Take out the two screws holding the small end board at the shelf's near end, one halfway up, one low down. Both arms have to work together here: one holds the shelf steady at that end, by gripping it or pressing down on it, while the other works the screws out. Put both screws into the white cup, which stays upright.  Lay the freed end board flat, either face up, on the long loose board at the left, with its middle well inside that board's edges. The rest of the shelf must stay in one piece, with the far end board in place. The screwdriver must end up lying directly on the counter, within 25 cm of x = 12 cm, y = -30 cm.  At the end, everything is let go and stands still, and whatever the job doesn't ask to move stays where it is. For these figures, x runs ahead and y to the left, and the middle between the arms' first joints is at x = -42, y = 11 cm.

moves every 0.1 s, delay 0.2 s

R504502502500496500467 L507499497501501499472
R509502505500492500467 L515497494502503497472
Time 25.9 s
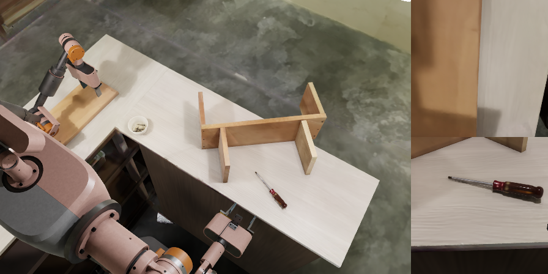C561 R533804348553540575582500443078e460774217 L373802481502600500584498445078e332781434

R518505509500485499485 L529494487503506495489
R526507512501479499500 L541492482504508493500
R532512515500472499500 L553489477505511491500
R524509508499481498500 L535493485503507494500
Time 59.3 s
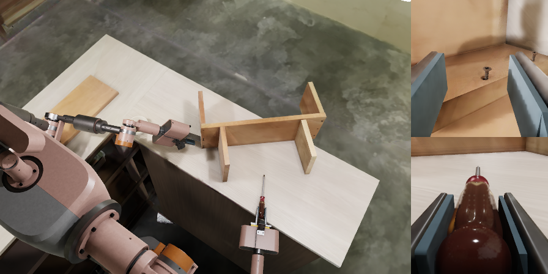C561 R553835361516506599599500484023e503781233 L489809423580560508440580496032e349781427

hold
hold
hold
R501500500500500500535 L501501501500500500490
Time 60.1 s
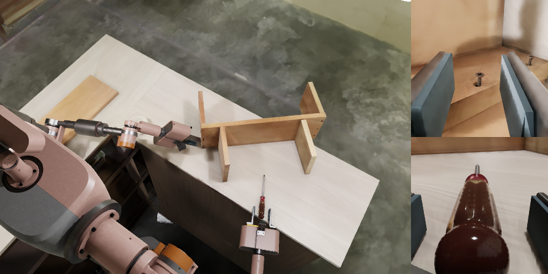C561 R554836360516507598599500484057e503780232 L490811423579560509440580496024e350783422

R494482495500499500500 L512513504499499500500
R485478502500496500500 L511511504
R477477509500494500500 L510509503
R464479522500491500500 L507506502
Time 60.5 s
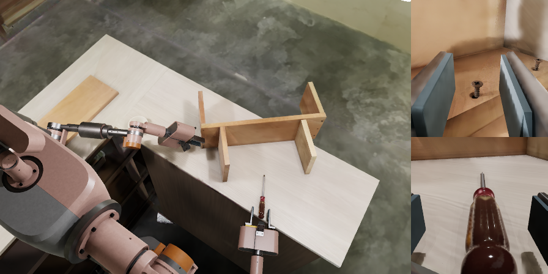C561 R551829359514507599599500486057e504778228 L494816424579561508440579493024e353783419

R455482532499490500500 L505504501
R450484539499489499500 L503502501
R449484541500489499500 L501501500
R454487541500490500500 L500500500e501502495
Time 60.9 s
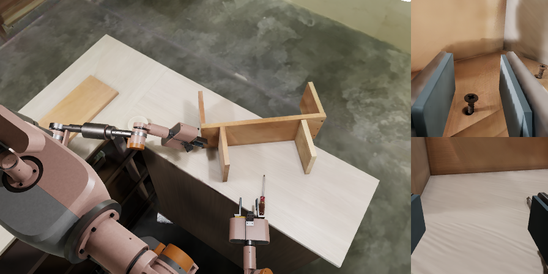C561 R534822370501509600600500499057e508776229 L496818425579561508440580493024e355782418

R460490540500492500500 Le501502495
R471493537500495499500
R479495535
R488497529
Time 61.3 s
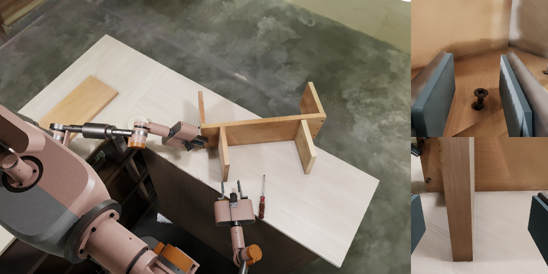C561 R519819386491509599600500509057e513779237 L497816426579560509440580494024e355782418

R494498523
R497498516
R499500511
R499499505
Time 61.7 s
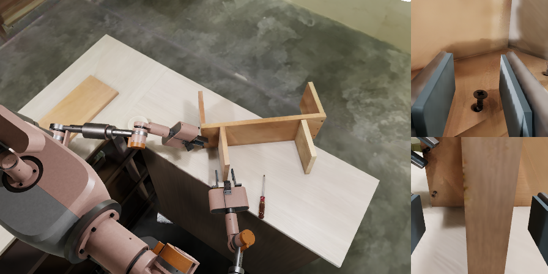C561 R515818395490509599600499510057e515781244 L497817425579560509440580494024e355782418

hold
hold
hold
R501500501
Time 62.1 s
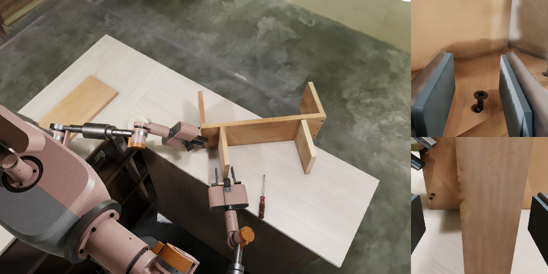C561 R515818397490509599600500510057e515782246 L497817425579560509440580494024e355782418

R502500501
R502500500 L500501500
R501500500 L500501501
R501499500 L500501502
R502500500 L500501503
L500501503
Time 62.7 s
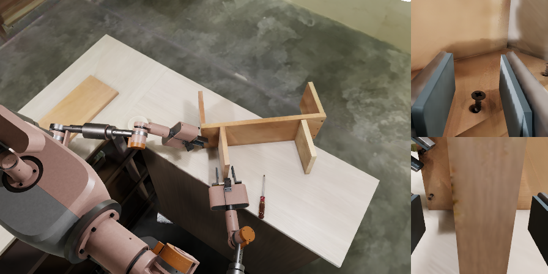C561 R516818397490509599600500510057e515782246 L497817426579560509440580494024e355782418

hold
L500500502
L499500502
L499500503
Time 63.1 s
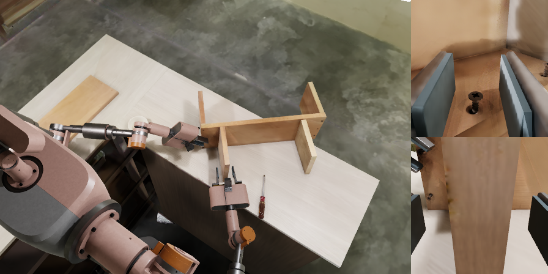C561 R516818397490509599600500510057e516782246 L497817426579560508440580493024e355782418

L500500503
L500500503
L500500502
L500501503
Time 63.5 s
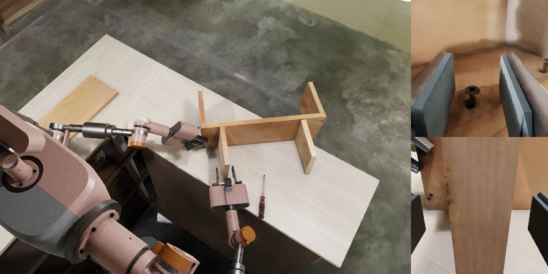C561 R516818397490509599600500510057e516782246 L496817426579560508440580493024e355782418

L500500503
L499500503
L500500500
hold
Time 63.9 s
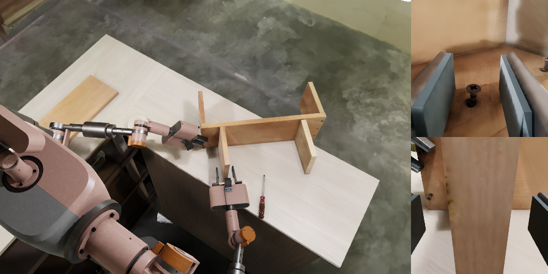C561 R516818397490509599599500510057e516782246 L496817427579560508440580493024e355782419

hold
hold
R500500500500500500495 L499498501500500500495
R500500500500500500495 L498497500500500500495
R500500500500500500492 L499498500500500500492
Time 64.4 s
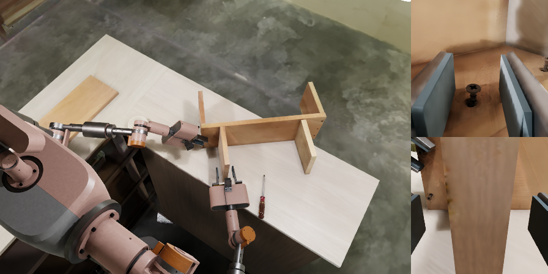C561 R516818397490509599599500510054e516782246 L496817427579560508440580493021e355782419

R500500500500500500492 L500499500500500500492
R500500500500500500492 L500500500500500500493
R500500500500500500492 L500500500500500500494
R500500500500500500492 L500500500500500500495
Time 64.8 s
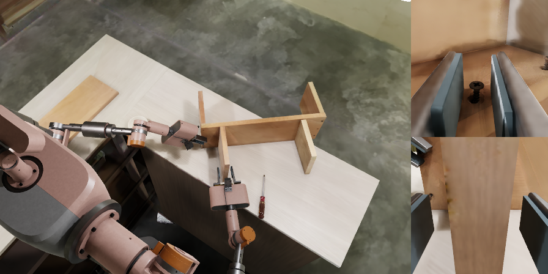C561 R516818397490509599599500510045e516782246 L496817427579560508440580493011e355782419

R500500500500500500492 L500500500500500500495
R500500500500500500492 L500500500500500500495
R500500500500500500492 L500500500500500500495
R500500500500500500492
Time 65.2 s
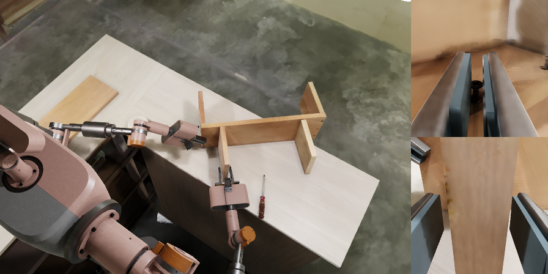C561 R516818397490509599599500510034e516782246 L496817427579560508440580493005e355782419

R500500500500500500492
R500500500500500500492 L500500500500500500506
R500500500500500500492
R499500500500500500492
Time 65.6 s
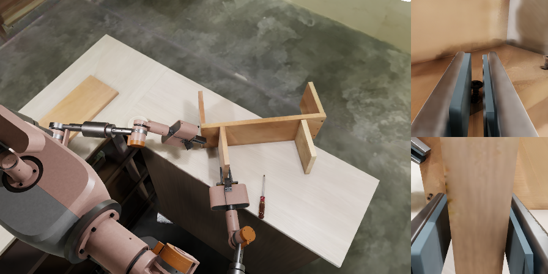C561 R516818397490509599600500510023e516782246 L496817427579560508440580493006e355782419

R499500500500500500492
R500500500500500500492
R500500500500500500495
R500500500500500500506 L500500497
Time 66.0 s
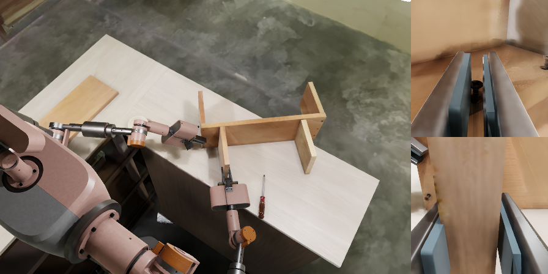C561 R517818397490509599600500510019e516782246 L496817427579560508440580493006e355782419

L500500494
L501500488
L502500483
L500497477
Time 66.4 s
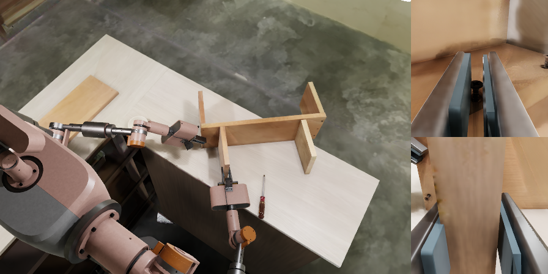C561 R517818397490509599600500510019e516782246 L496817426579560509440580494006e355783417

L496495475
L484489480
L474485486500500501500
L461485499500500504500
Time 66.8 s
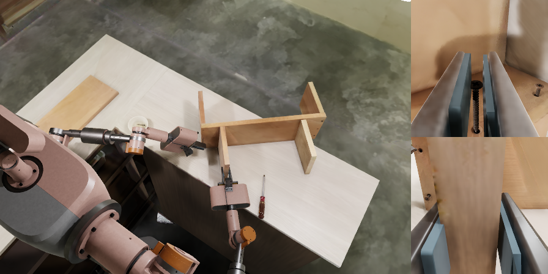C561 R517818397490509599600500510019e516782246 L494814417579560508440580494006e353785414

L452487509499501507500
L447494521499501510500
L445500529499500512500e475501520
L445503535499499513500e477499518
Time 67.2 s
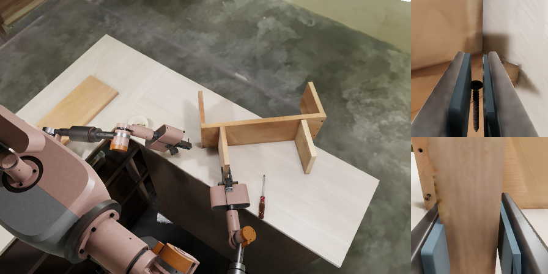C561 R517818397490509599600500510019e516782246 L475810419573568507432573493006e344787418

L445505535498499513500
L445507536498500514500
L445506537499500514500
L445505537499500514500e480492522
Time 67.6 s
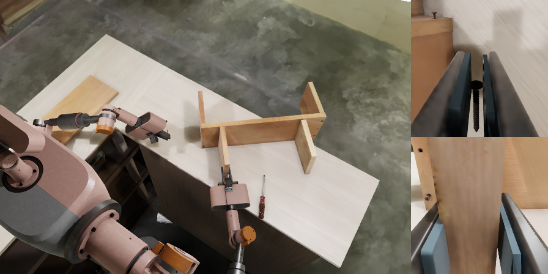C561 R517818397490509599600500510019e516782246 L452813432558581505419558491006e334785427

L445506537499500514500e480491521
L452505532499499512500
L458504528499499511500
L471503519499500507500
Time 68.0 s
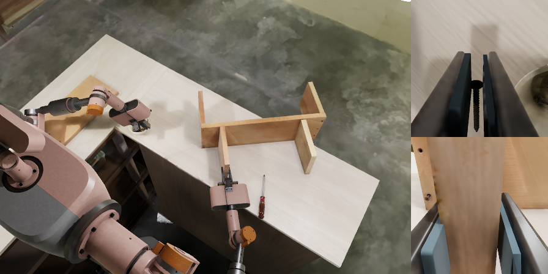C561 R517818397490509599600500510019e516782246 L430815447541591504409541490006e326782436

L481502514500500505500
L491501507
L498500502
hold
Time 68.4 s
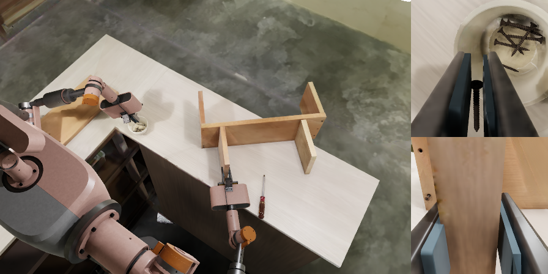C561 R517818397490509599600500510019e516782246 L422816452534594503406534490006e322779441

hold
L500504499
L500508498
L500514498
L500519498
L500525497
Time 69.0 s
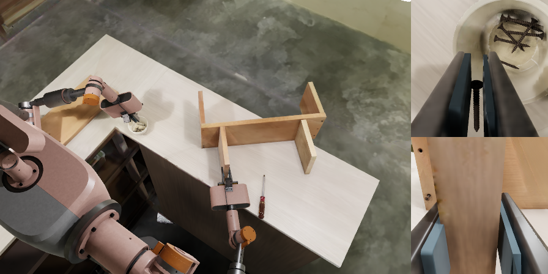C561 R517818397490509599600500510019e516782246 L422818452534594504407534490006e322780440

L501528497
L500524498
L499519499
L500513500
